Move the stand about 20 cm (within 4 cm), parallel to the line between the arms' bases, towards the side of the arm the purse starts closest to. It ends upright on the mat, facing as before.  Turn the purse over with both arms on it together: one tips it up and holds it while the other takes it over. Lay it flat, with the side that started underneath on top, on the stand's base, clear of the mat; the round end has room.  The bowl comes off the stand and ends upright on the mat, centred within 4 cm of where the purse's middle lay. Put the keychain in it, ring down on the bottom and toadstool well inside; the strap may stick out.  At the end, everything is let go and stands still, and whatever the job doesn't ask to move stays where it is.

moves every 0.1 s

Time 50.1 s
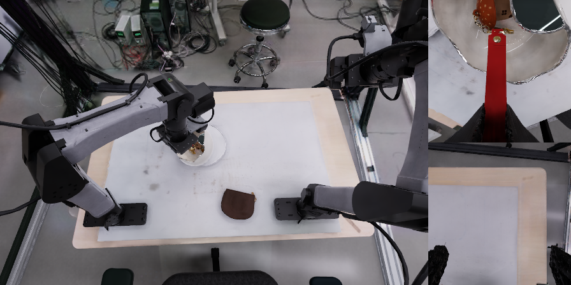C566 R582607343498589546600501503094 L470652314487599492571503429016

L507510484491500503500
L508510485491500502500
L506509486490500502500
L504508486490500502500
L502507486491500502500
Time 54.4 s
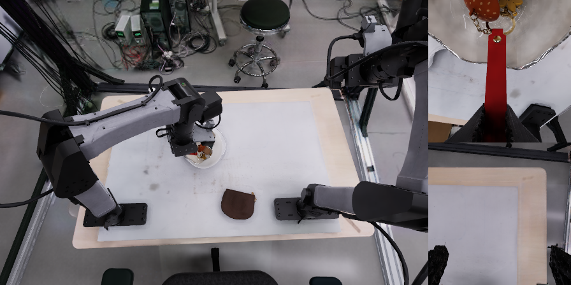C566 R582607343498589546600501503094 L470655314478597491528498404016

L511508511501532497500
L512509513501531497500
L513511514501529497500
L513512515502528497500
L512515515502524497500
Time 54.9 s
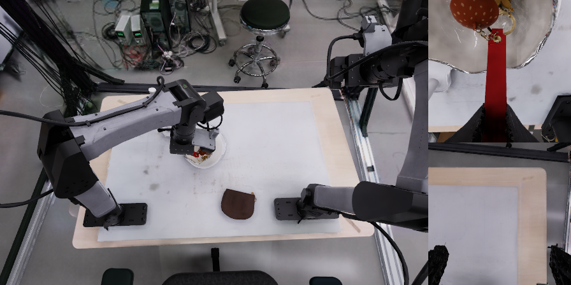C566 R582607343498589546600501503094 L471656317477597498495496400016

L511518515501522497500
L511518515501518497500
L511517515502515497500
L510516514502512497500
L509517514502511497500
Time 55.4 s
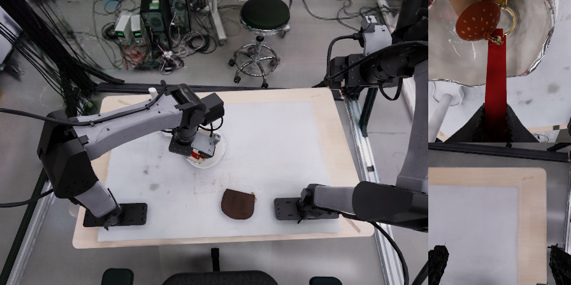C566 R582607343498589546600501503094 L472659319478598501477496403016

L508517514501510497500
L509517515501510496500
L509514515502507496500
L510512513502505496500
L511510511502503496500
